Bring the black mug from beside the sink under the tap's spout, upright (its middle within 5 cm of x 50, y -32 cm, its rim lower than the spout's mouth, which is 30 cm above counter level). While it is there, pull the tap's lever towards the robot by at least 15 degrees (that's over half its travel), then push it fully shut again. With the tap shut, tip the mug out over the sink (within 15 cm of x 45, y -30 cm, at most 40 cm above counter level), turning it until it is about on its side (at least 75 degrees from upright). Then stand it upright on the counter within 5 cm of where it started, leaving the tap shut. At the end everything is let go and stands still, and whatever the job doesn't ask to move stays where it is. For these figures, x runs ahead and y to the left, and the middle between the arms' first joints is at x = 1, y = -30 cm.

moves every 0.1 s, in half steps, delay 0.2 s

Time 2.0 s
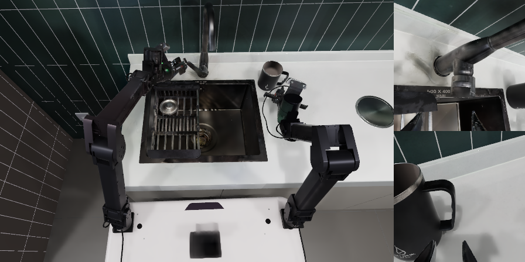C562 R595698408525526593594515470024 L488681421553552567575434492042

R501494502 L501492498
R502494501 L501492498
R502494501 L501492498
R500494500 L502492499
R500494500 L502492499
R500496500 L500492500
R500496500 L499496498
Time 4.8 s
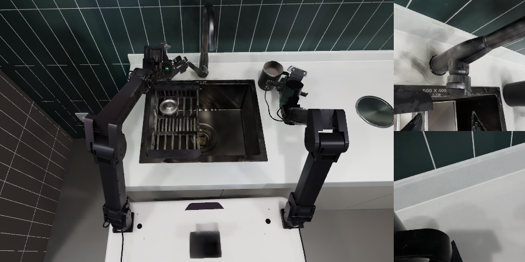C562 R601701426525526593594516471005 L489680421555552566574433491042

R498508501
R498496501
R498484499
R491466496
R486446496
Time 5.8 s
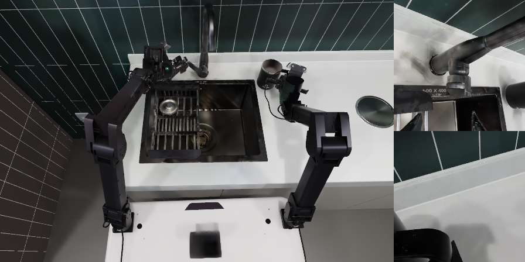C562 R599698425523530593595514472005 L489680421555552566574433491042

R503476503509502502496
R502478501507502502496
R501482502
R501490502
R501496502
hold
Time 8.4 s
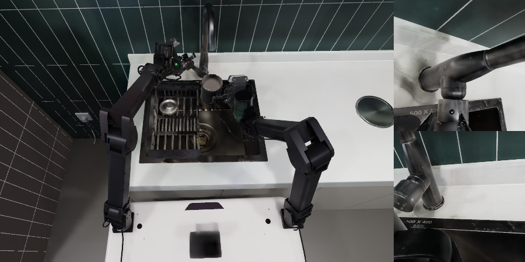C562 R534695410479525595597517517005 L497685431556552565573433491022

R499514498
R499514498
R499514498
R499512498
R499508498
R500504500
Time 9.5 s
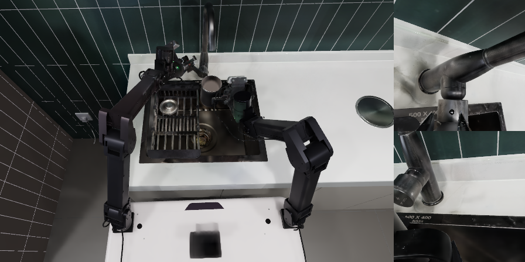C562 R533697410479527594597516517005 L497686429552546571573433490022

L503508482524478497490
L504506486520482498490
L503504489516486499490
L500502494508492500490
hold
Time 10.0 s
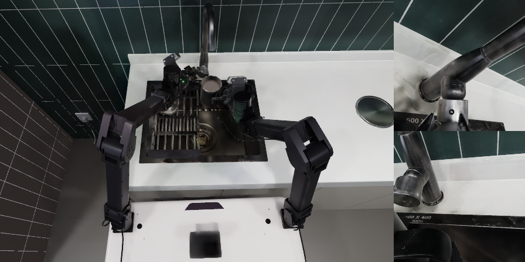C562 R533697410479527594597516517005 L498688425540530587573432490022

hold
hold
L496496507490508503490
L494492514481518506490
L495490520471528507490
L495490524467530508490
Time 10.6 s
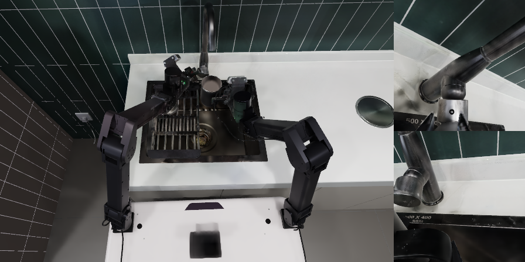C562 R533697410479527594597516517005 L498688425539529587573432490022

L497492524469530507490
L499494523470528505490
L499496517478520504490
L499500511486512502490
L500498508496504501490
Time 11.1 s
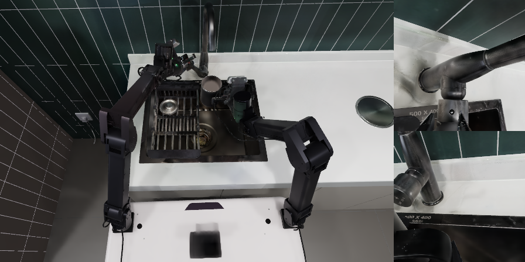C562 R533697410479527594597516517005 L497685431556552564573433490022

L498498509
R499488498504496486496 L498496509502498501539
R501478498507492473496 L498498509502498501539
R500456494513486450496 L498498507502498499529
R500434492518480434496 L499494502502500499509
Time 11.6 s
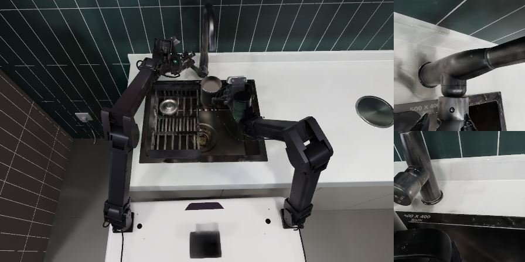C562 R534697410479528594598511518005 L497686431558555560573433491040

R492426486523476416496 L488482503504498499500
R484430482524472405496 L476472505506494498500
R476442476524472397496 L458450491512490499500
R474448474524474395496 L439428478518486497500
R471460471525474395496 L443426454516490497500
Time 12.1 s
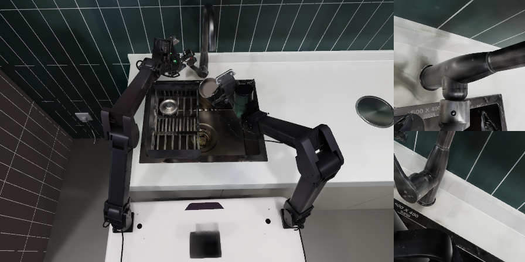C562 R532683407477526594583455533005 L495685432557555561574433491059

R470468469525474395496 L452438435510494497500
R473482471522476406496 L465460437
R475488472521480417496 L477472449
R486492479516486441496 L486482467
R494494485513492459496 L491488478
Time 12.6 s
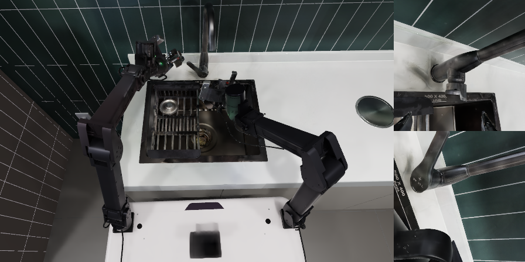C562 R524676401476527593520408532005 L484672420553549569574433491059

R502496493506496477496 L495492489
R503496495503500489496 L498494494
R503494497 L499494496
R503494497 L501494496
R504494499 L499494496
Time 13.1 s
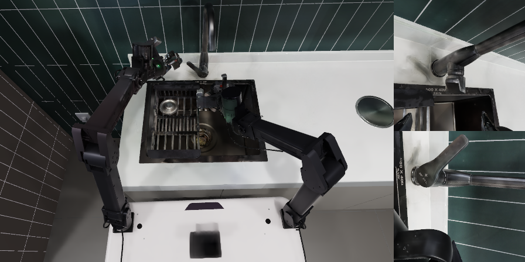C562 R522676399476528593497404528005 L482671417553549569573433491059

R504494499
R502494499
R502496499
hold
hold
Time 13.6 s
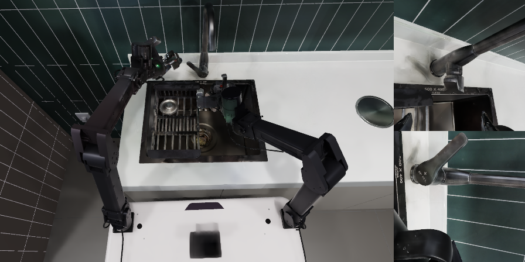C562 R522676398477527593496404527005 L482670417554549569573433490059

R512498505498504513496
R526496511495510524496
R549498519489518549496
R566506526486524565496
R584514530483530584496
R590516530484534596496
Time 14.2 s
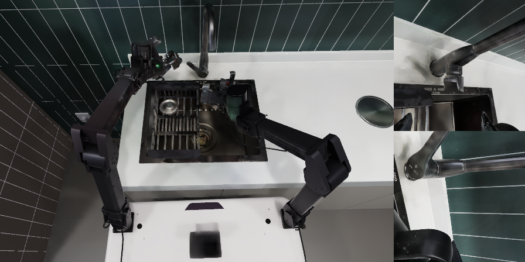C562 R528674401480527594516406530005 L482670416554549569573433490059

R595522526486536602496
R595528526489536603496
R593536525490538603496
R592540523493538604496
R598550528497542603496
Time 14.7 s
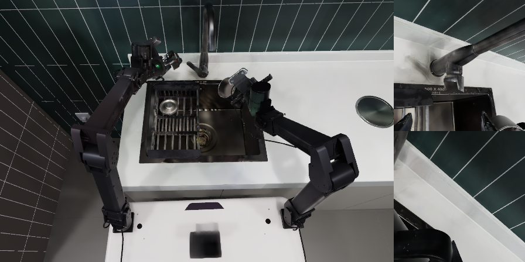C562 R553680407491527596580444523005 L482670416554549569573433490059

R603556530498544601496
R615542543504544576496
R621528552505542553496
R611516553506534527496
R600510550506530513496
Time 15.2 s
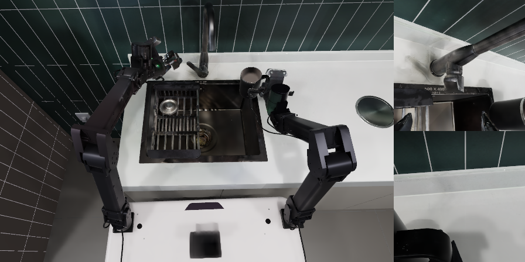C562 R578691415509528596599506489005 L482670416554549569573433490059

R577522542504518505496
R558532535501510504496
R534536523
R517534516
R503526512506496505496
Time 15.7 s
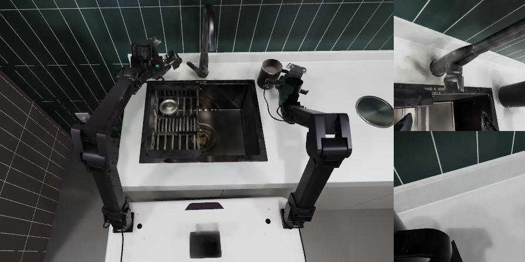C562 R598696424525527593595513470005 L482670416554549569573433490059

R500520508505496503496
R497512505
R498512501
R498512499
R498512499
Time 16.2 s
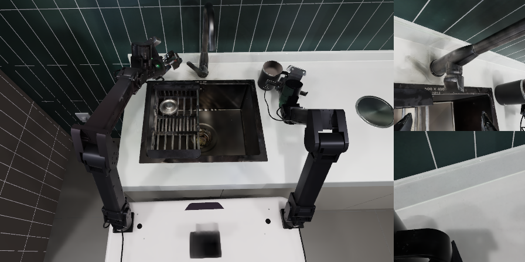C562 R600701426525526593595514471005 L482670416554549569573433490059

R498512499499498502519
R498512499499498502519
R498514499497498503514
R499518496
R501516496
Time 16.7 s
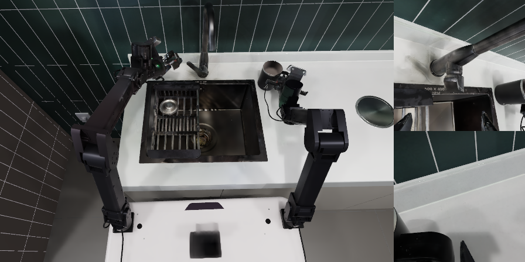C562 R600700426524524594595515471021 L482670416554549569573433490059

R499512498
R500506500
hold
hold
hold
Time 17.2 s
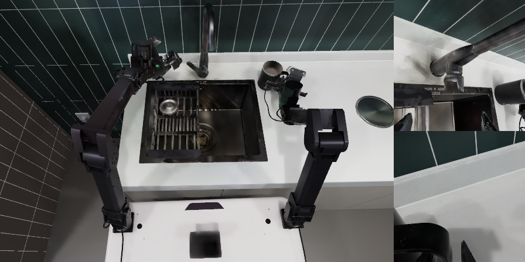C562 R600702426524527593595516471022 L482670416554549569573433490059

hold
R496494487
R494492473
R489480449
R483464434
R483446434
R487438441
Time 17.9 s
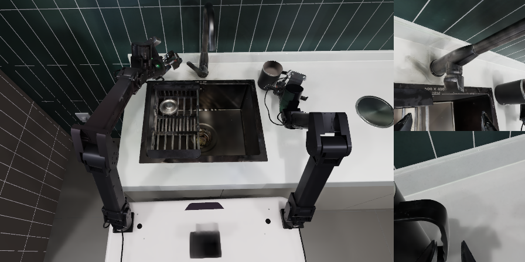C562 R599702419523529593595515472022 L482670416554549569573433490059

R492450459
R496468472
R499490484
R502500491
R501502496
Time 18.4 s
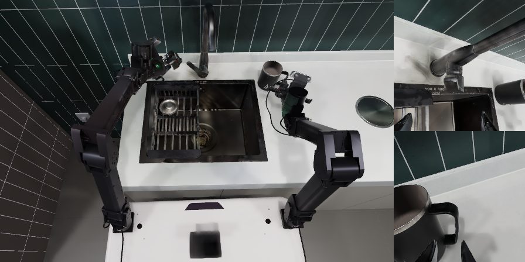C562 R596690409523526594595516472022 L482670416554549569573433490059

hold
hold
hold
hold
hold
hold
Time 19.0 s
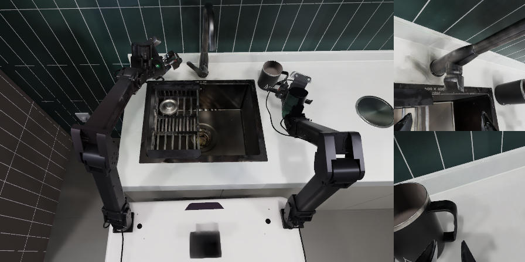C562 R596690409524527593595516472022 L482670416554549569573433490059

hold
hold
hold
hold
hold
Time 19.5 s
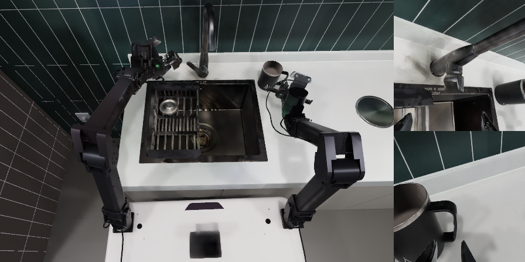C562 R596690409524527593595516471022 L482670416554549569573433490059

hold
hold
hold
hold
hold
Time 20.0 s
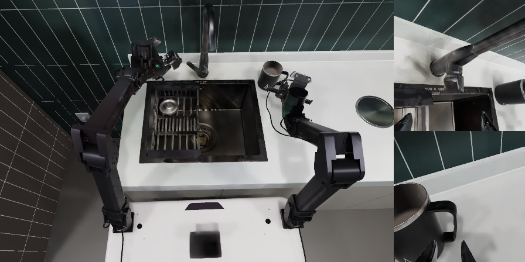C562 R596690408524527593595516471022 L482670416554549569573433490059

done
